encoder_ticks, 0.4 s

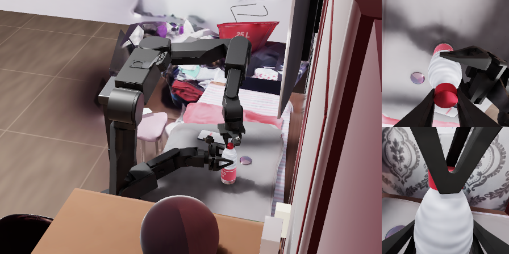R joints 3 10 45 -106 4 -36 9, 494 -39 147, 99 16 2, 16 -99 6, 61. L joints 93 -10 -107 100 97 20 -71, 489 -39 215, -1 -1 -100, -93 -37 2, 28. Torso joints 60. Base. Camera 664 -1577 1478, -17 78 -61, 98 22 0
2086,2159,2557,845,2098,1639,2156,61,3104,1935,829,3183,3154,2275,1235,28,60,0,0,2048

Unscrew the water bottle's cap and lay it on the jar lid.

2086,2159,2560,845,2101,1646,2165,20,3036,1977,947,3228,3308,2917,1324,0,60,0,0,2048
